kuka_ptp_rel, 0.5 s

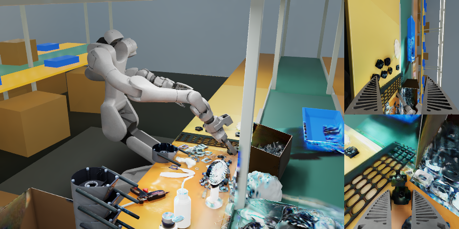R joints -19 -29 -77 -65 64 -46 8, 712 -51 19, 44 38 -82, 64 -77 -1, 56. L joints 153 -18 -14 -163 -97 21 25, 362 263 192, 93 1 -38, 38 -1 93, 119. Camera 955 -1670 813, -32 88 -34, 94 34 0

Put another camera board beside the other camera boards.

R: PTP_REL {A1 0.17, A2 0.00, A3 -0.01, A4 -0.06, A5 0.20, A6 -0.24, A7 -0.26}
R: GRIP(36.3)
